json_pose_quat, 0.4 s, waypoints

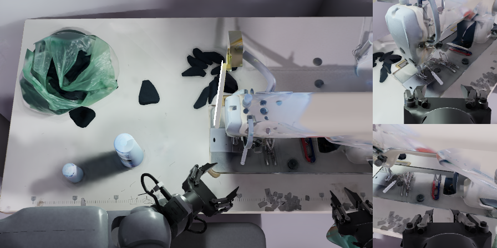R 286 -359 91, 74 12 -67, 19 -98 3, 34. L 326 -107 88, 54 -59 -60, -76 -65 -4, 72. Camera 110 -16 1091, 32 0 -95, -1 -100 0
{"right": {"position": [0.286, -0.359, 0.091], "rotation": [0.024, -0.908, -0.092, -0.408], "gripper": 0.034}, "left": {"position": [0.326, -0.107, 0.088], "rotation": [0.170, 0.810, -0.383, 0.411], "gripper": 0.072}}

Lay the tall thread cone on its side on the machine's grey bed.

{"right": {"gripper": 0.035}, "left": {"position": [0.320, 0.054, 0.105], "rotation": [0.163, 0.817, -0.316, 0.455], "gripper": 0.073}}
